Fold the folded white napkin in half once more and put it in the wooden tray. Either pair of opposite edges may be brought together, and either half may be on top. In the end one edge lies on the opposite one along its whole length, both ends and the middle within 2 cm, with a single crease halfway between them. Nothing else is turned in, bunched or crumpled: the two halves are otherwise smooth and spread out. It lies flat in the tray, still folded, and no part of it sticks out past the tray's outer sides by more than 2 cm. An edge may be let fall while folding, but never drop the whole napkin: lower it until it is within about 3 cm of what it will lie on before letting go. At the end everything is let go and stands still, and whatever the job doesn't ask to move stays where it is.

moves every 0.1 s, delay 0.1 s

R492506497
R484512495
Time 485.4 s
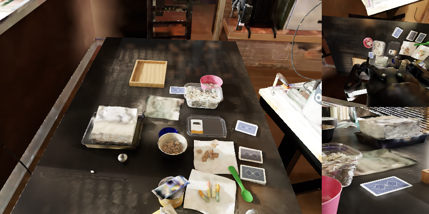C540 R573594483494599515502515401089e696522459

R472520491499501500500
R463526488498502500500
R461525487498503500500
R458525487497503499500
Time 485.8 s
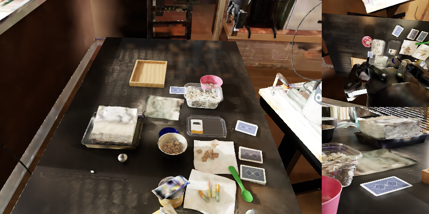C540 R567600481494599515503515401089e691522459

R455524487497503499500
R454523487497503500500
R452525486497504500494
R452526486497504500494
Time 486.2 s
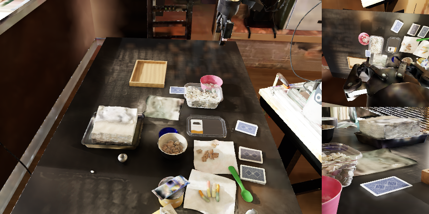C540 R557608478495599513501513401088e679521458

R453527486497504500495
R453528486497504499493
R453528486497504499493
R453528487497504500493
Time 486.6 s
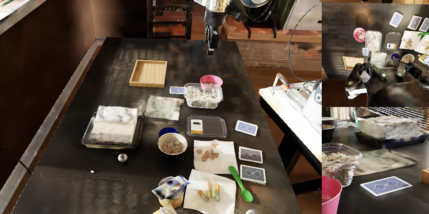C540 R547617475497599511499511401079e666523457

R453529487497504500492
R453530487496504500492
R454530487496504500494
R454531487497504500492
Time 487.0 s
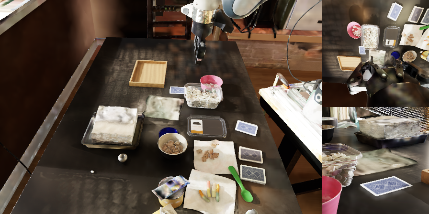C540 R536627471498600508496508400067e653527456

R454532488497504500492
R455532487497504500494
R455533488497504500493
R455534488497504500493
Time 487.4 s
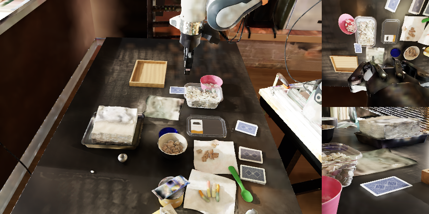C540 R526637468499600506494506400058e641533455

R456534489497504500494
R457536489497504500493
R457538489497504500493
R458538490496503501494
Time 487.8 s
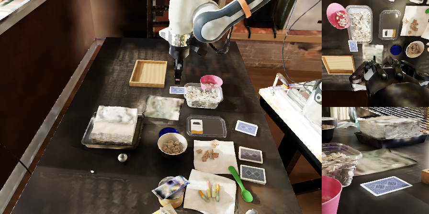C540 R517647465501600504492504400047e630540454

R459540491497503501494
R461541492497503501494
R462540493497503501494
R466539493497503501500
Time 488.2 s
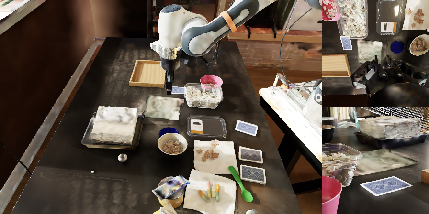C540 R509659463501600503490503400038e620550454

R470534495498503501500
R474529496498502502500
R477523496498502502500
R480518497498502502500
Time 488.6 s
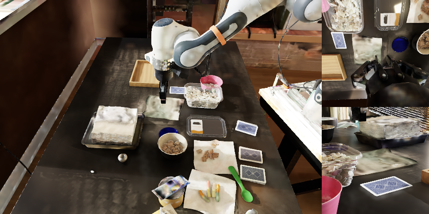C540 R503670461502600502490502401038e614559453

R483514497498502502500
R485511498497502502500
R486510498497502502500
R487509498497502501500
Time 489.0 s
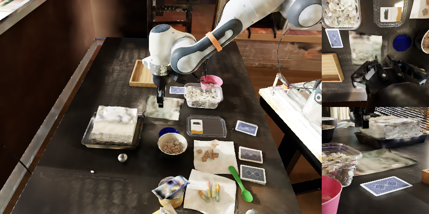C540 R501675461502600502490502401038e611563453

R488509498498502501500
R489509498
R490507497
R491504498498502501500
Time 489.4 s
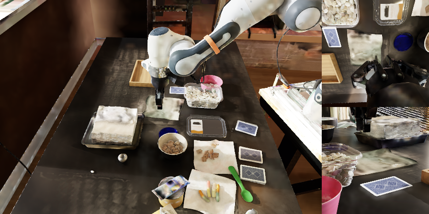C540 R500677461502600502490502401038e610565454

R491501498498502502500
R492500498498502502500
R492499498498502502500
R493500498498502501500
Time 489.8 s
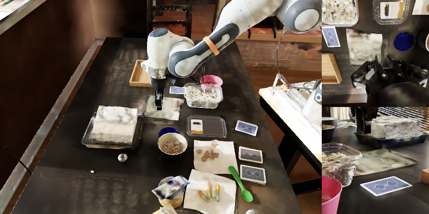C540 R499678461501600502489502401038e609566454

R494500499
R496501500
R498501500
hold
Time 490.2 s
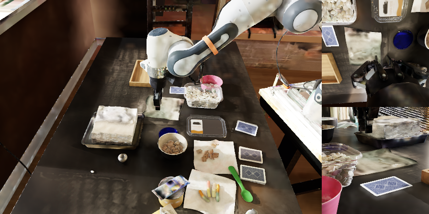C540 R498678461500600500488501401038e609567454

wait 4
R502499500
R502499500
R502499500
hold
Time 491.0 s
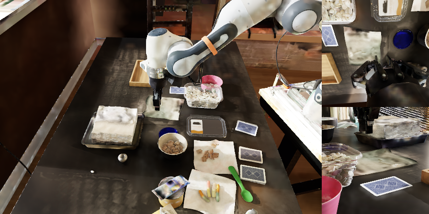C540 R497678460500600500488500401038e609567454

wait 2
R504509500500499500500
R507519499
R508528499500498500500
R508533499
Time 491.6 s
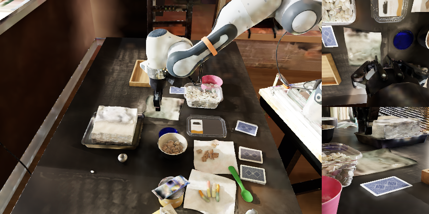C540 R498680460502600500488500401038e608568454

R505532499500497502500
R503527500500497502500
R502521500500497502500
R501516500500497502500
